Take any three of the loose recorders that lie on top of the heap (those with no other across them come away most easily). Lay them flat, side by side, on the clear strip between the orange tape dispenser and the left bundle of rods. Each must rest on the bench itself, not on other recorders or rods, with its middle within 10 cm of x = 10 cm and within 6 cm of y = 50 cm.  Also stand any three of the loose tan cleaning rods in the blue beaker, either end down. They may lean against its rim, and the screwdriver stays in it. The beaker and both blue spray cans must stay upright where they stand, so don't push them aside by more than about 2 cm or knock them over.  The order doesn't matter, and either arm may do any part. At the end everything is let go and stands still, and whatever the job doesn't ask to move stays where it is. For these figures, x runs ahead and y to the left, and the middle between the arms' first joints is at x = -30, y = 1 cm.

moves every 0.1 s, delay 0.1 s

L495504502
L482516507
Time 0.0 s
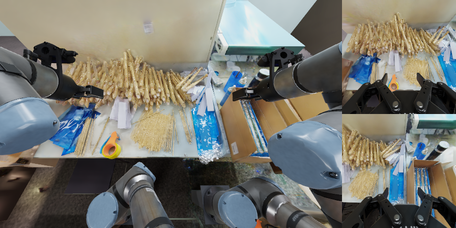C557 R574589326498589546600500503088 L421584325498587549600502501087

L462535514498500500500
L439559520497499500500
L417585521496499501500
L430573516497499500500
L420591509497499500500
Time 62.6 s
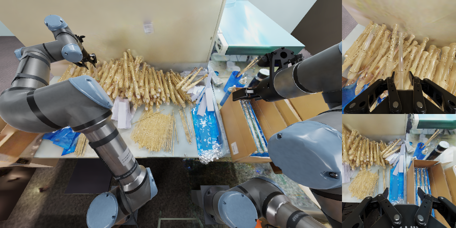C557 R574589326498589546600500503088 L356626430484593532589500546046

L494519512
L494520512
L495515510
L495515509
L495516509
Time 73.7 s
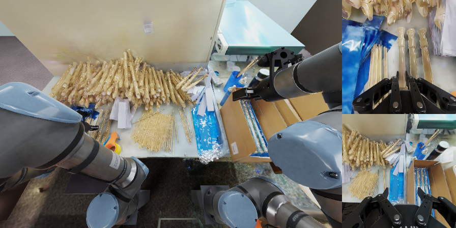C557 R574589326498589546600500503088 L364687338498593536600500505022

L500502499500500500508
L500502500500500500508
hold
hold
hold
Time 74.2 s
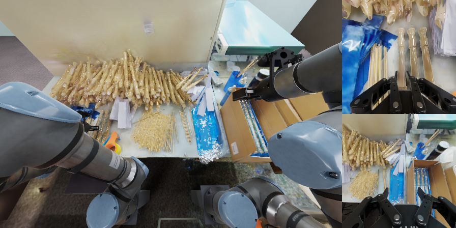C557 R574589326498589546600500503088 L364687338498593537600500505030

hold
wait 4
L500479498
L500460495
L500443485
L500434475
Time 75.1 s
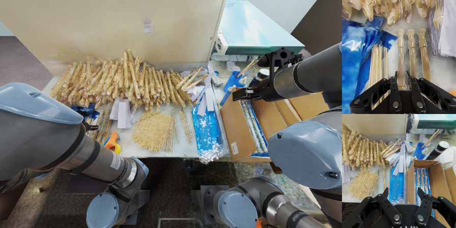C557 R574589326498589546600500503088 L364684337498593536600500505030

L500430466
L501430460
L501429457
L501430455
L501446465
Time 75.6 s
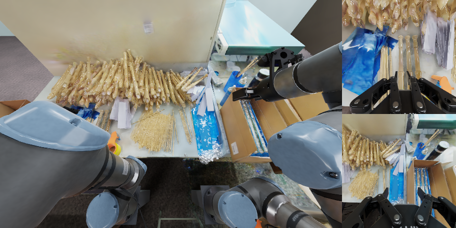C557 R574589326498589546600500503088 L364663328498593536600500505030

L501463476
L501479486
L500489493
L500495497
L500497498
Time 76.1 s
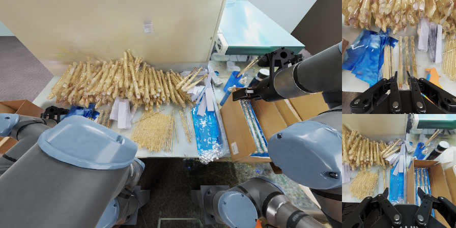C557 R574589326498589546600500503088 L364653321498593536600500505030

hold
hold
hold
hold
hold
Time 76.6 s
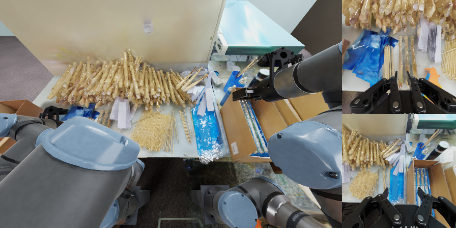C557 R574589326498589546600500503088 L364652320498593537600500505030

hold
hold
hold
hold
hold
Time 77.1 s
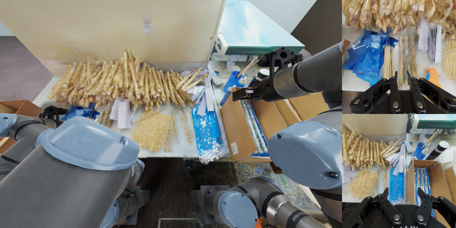C557 R574589326498589546600500503088 L364652320498593537600500505030

hold
hold
hold
hold
hold
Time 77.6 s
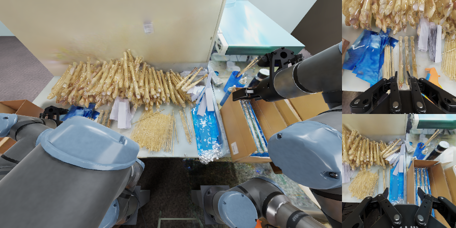C557 R574589326498589546600500503088 L364652320498593537600500505030

done
